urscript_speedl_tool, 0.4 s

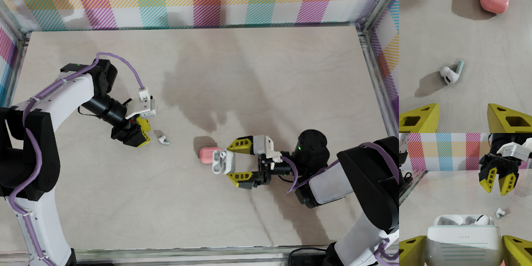R 72 705 252, -100 7 5, 5 0 100, 60. L -147 758 351, 63 76 -18, 10 -31 -94, 39. Camera 812, -1 91 42, 100 1 0

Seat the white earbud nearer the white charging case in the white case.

speedl(in_tool([0.000, 0.000, 0.000, 0.00, 0.00, 0.00]), a=5) # right
rq_move(203) # right
speedl(in_tool([-0.023, -0.006, 0.017, 0.04, 0.16, 0.34]), a=5) # left
rq_move(145) # left
